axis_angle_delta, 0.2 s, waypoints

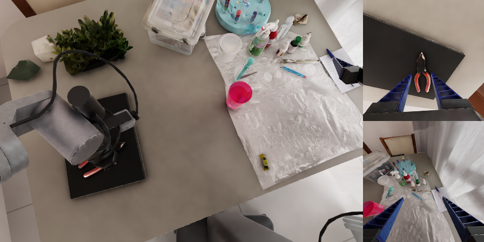R 437 -221 200, 80 12 -58, 14 -99 -1, 103. L 236 402 45, 0 0 -100, -80 -60 0, 53. Camera 148 197 708, 26 0 -97, 0 -100 0

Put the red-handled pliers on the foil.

left position: -0.1 0.0 -1.3; rotation: -0.19 0.63 0.76 0.2; gripper: 5.4
